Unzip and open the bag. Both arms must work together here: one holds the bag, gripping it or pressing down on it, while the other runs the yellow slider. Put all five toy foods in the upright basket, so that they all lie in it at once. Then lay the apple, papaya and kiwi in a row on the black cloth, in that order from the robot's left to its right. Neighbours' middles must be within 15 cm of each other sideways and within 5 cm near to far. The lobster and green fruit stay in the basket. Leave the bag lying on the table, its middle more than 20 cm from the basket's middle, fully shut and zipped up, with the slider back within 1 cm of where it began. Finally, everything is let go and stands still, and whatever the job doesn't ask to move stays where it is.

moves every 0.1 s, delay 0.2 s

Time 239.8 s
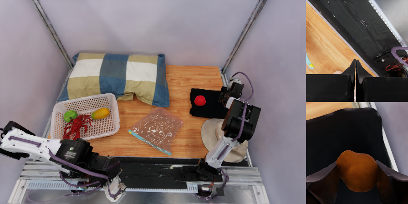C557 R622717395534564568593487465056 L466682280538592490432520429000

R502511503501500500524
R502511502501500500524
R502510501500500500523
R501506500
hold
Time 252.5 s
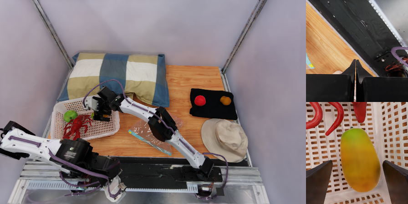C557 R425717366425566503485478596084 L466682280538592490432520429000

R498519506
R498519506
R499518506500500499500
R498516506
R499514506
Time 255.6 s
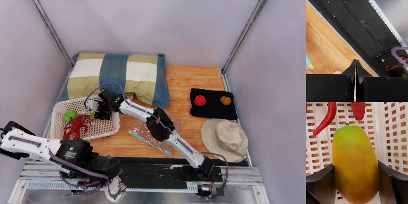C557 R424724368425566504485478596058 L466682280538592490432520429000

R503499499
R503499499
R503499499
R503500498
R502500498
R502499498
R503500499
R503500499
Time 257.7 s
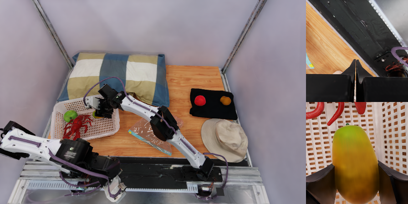C557 R429713366429570504485480597057 L466682280538592490432520429000

R500432506504502509490
R498442507504502508490
R495449509504502509490
R493461509504502509490
R493470508504501508490
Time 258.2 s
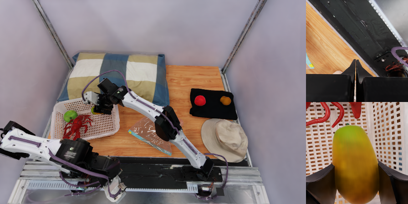C557 R431701366427569505486478597057 L466682280538592490432520429000

R492469508504501509490
R491468509505501509490
R490468509505501509490
R490470508505501509490
R492477505504501507490
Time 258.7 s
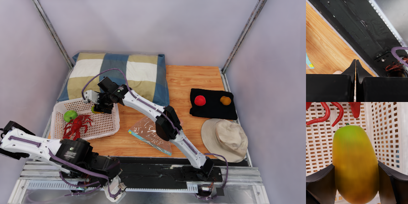C557 R432699366427569505486478597057 L466682280538592490432520429000

R495489502502500504490
R497500500
R499509499
R500512499
R500512499
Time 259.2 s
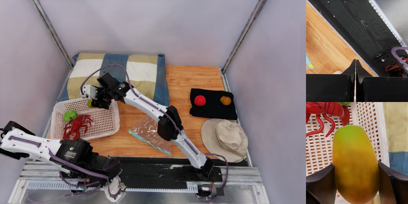C557 R429689368422562509489472595057 L466682280538592490432520429000

R500511499
R500511499
R500511499
R500511499
R500510499
R500510499
R500508499
R500504499
hold
R501498499
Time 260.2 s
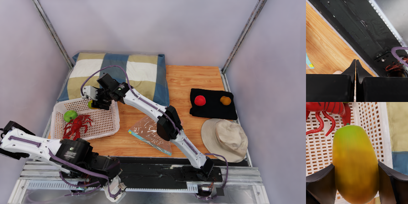C557 R429692368423563509489473596057 L466682280538592490432520429000

R501497499
R501498499
R501498499
R501498499
R500498500
R500498500
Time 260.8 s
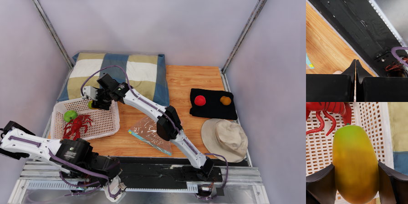C557 R429692368423563508489474596057 L466682280538592490432520429000

R500498500
R500498500
R519485504498508500490
R538473508495517500490
R551471512494520499490
R554462519497521502490
R550462522500519503490
R549477519499518502490
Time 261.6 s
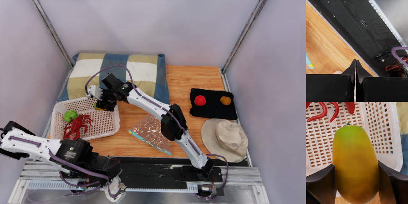C557 R439691368427568511497481598057 L466682280538592490432520429000

R547490516498517500490
R547496515497516499490
R533496512499513500490
R534492513500513501490
R537490512500513501490
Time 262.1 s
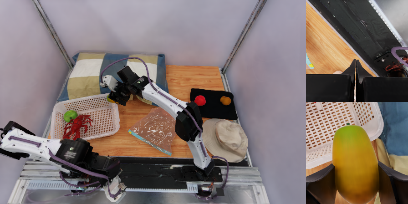C557 R457685373430569521515485598057 L466682280538592490432520429000

R546491512500515500490
R535490511501512501490
R538491512501513501490
R538493511501514501490
R546497510499515500490
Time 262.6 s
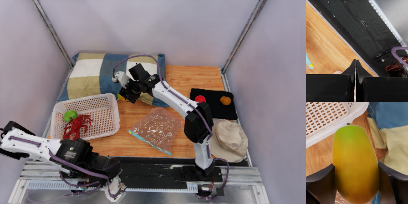C557 R471683376434570528528488595057 L466682280538592490432520429000

R536497508500513500490
R538494511501513501490
R539496509500514501490
R547499508499515501490
R536498507500512501490
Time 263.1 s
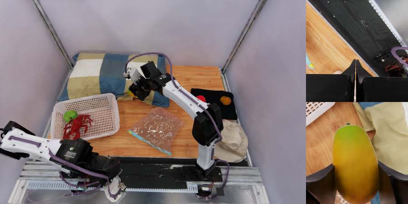C557 R484681379438570535540490591057 L466682280538592490432520429000

R538497508501513501490
R538498507501513501490
R546502506499515500490
R536501506500512500490
R539501508500513501490
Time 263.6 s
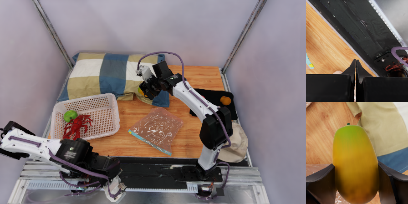C557 R498681381442571541552493585057 L466682280538592490432520429000

R539504505500513500490
R546507504499515500490
R536504504500512500490
R538503507500513500490
R538504507500513500490
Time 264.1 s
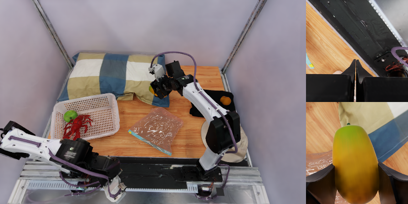C557 R513681383448572547564495577057 L466682280538592490432520429000

R545508506499515500490
R537508504499512500490
R538507505500512500490
R538506505500512500490
R544509505500514500490
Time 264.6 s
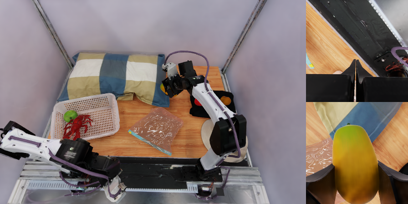C557 R527682386455572553574497567057 L466682280538592490432520429000

R535507504500511500490
R536508503500512500490
R536508503500512500490
R543510503500514500490
R550511503500515500490
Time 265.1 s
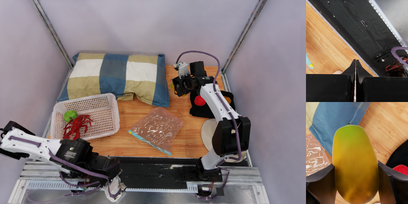C557 R541683387462573557582498557057 L466682280538592490432520429000

R551511504500516500490
R548511503500515500490
R547512502501515500490
R547513502501515500490
R548514501500515500490
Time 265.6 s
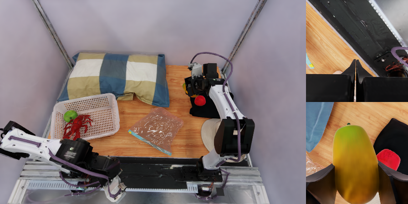C557 R559686389473574562591499541057 L466682280538592490432520429000

R548513502501515500490
R548514502501515500490
R548517501500515500490
R533517500499511500490
R532522501499512500490
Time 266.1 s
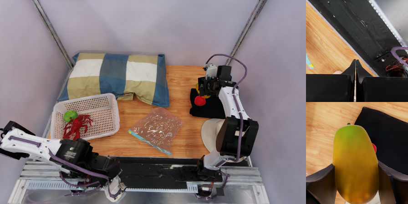C557 R577688389484573566597499524057 L466682280538592490432520429000

R534526501499513500490
R537528501499514500490
R541535502499516500490
R541540503499517500490
R529535503499513499490
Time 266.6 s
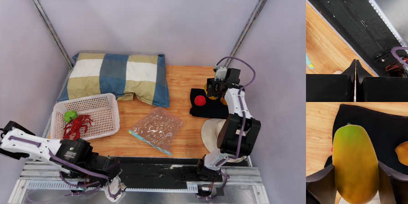C557 R590691390493572569599500511057 L466682280538592490432520429000

R525538502499513499490
R523539502499513499490
R518542501499511499490
R514545499497509499490
R509541498497507499490
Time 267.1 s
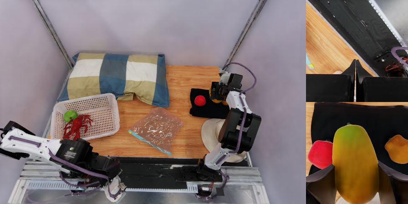C557 R599702391501573568600501498057 L466682280538592490432520429000

R506531498498506499490
R505525498499505498490
R504523498499504498490
R504523496499503499490
R504524495498503499490
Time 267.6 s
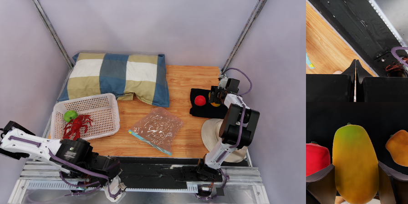C557 R600712391504575566600502493057 L466682280538592490432520429000

R503524494498503499490
R501523495498502499490
R502521495498502499490
R502520495498502499490
R502519494498502499490
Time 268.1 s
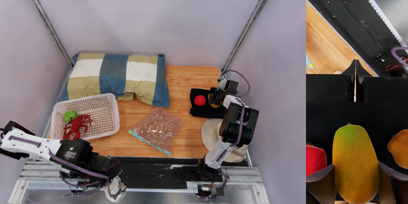C557 R601715391504575566600502493057 L466682280538592490432520429000

R502517494498502499490
R502516494498502499490
R502515494498502499523
R501515494498502499523
R501515493497502499522
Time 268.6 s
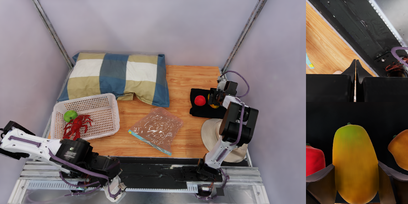C557 R601717391504575566600501493057 L466682280538592490432520429000

R501514493497502500500
R502509496498502500500
R502503498
hold
hold
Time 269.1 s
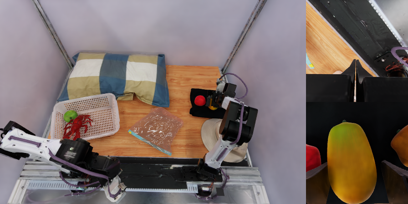C557 R601721389505576565600501492079 L466682280538592490432520429000

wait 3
R498496498
R497493497
R497487495
R497481492
R498475489
R497471488
R497469486
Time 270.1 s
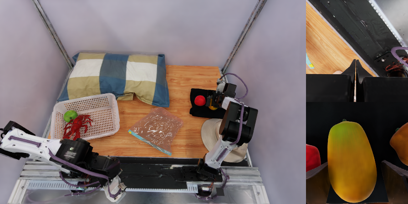C557 R601719389505576565600501490079 L466682280538592490432520429000

R496468484
R496460481
R496450480
R497441480
R497433482
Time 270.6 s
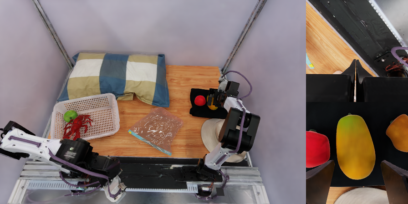C557 R599710384506576564599501490079 L466682280538592490432520429000

R496433481
R494436478
R493457481498498501500
R494474485497498501500
R495489489497497501500
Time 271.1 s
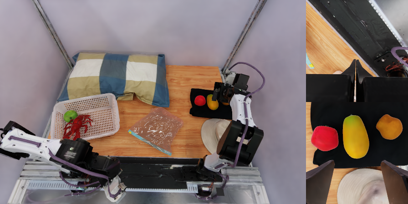C557 R599689380508574566599500488079 L466682280538592490432520429000

R496493493498497501500
R498490497
R498489498
R499489499
R499489501
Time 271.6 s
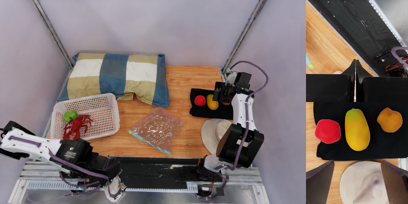C557 R598687376506577564599501488079 L466682280538592490432520429000

R499492501
R499494501
R500498500
hold
hold
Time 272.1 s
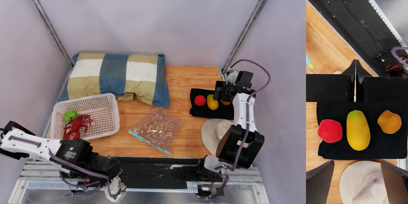C557 R598684376505576565600501491079 L466682280538592490432520429000

hold
hold
hold
hold
hold
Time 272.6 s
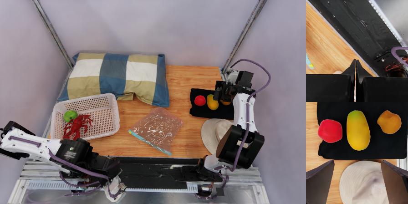C557 R598684376505576565600501491079 L466682280538592490432520429000

hold
hold
hold
hold
hold
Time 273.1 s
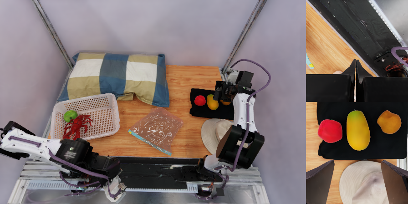C557 R598684376505576565600501491079 L466682280538592490432520429000

hold
hold
hold
hold
hold
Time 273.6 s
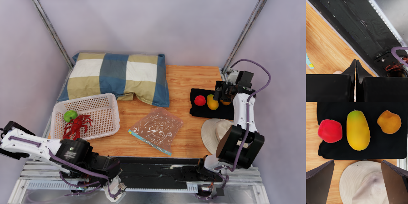C557 R598684376505576565600501491079 L466682280538592490432520429000

done
